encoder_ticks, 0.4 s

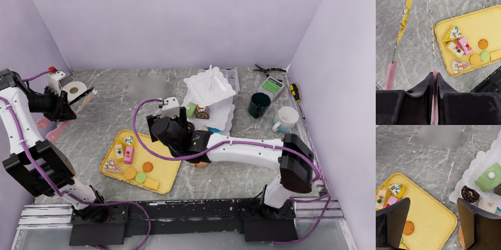R joints 69 93 71 -9 46 26, 260 65 224, 88 30 -37, 31 -95 -3, 76. L joints 33 89 94 -86 43 63, 279 376 257, 47 -52 -72, -60 -78 17, 5. Camera -192 7 941, 52 -3 -85, -3 -100 2
2831,3105,2850,1942,2567,2340,76,2424,3063,3114,1066,2541,2767,5

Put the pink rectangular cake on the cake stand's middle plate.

2754,3173,2723,2284,2060,2065,77,2424,3063,3114,1066,2541,2767,0
